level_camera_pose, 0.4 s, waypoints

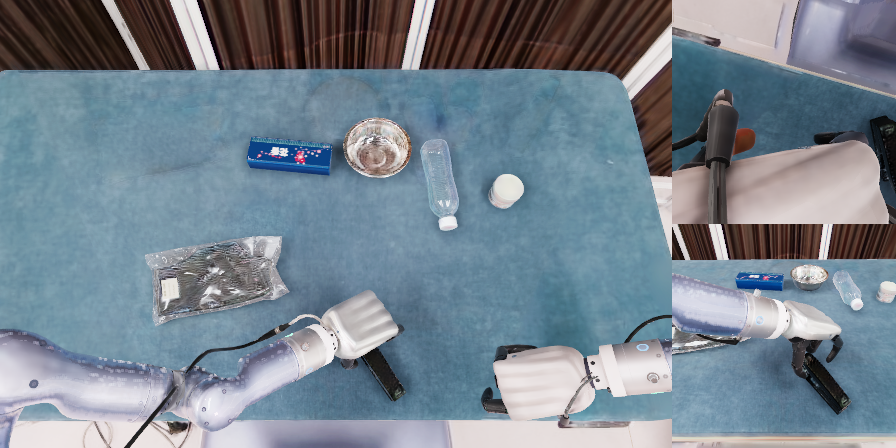R 251 717 25, 2 100 1, -97 3 -26, 54, tips 1 88 127, -9 133 150, -15 76 83, -32 81 78, -49 78 72. L 56 799 81, 23 90 -38, 83 2 55, 59, tips 8 84 129, 24 134 145, 24 81 83, 41 86 74, 58 82 68. Camera 843, 0 94 35, 100 0 0
R563679256502600501403503474054t500500500i500500500m500500500r500500500l500500500 L514700270523590462583502555059t500500500i500500500m500500500r500500500l500500500

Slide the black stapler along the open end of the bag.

R563679256502600501403503474059i500499500 L514700270524590462583502556016t497509489i500484497
